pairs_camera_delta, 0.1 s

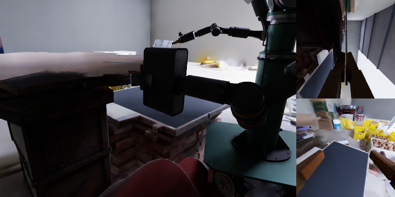R 192 -400 1309, -88 24 42, 34 -31 89, 72. L -39 -65 482, -72 -23 66, 2 -95 -31, 2. Camera 735, 0 -96 -29

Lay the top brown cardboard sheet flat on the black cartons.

R: position x=+0 y=+0 z=+0 | L: position x=+0 y=+1 z=+0 rotation rx=+0.0 ry=-0.1 rz=-0.1 grip=-2
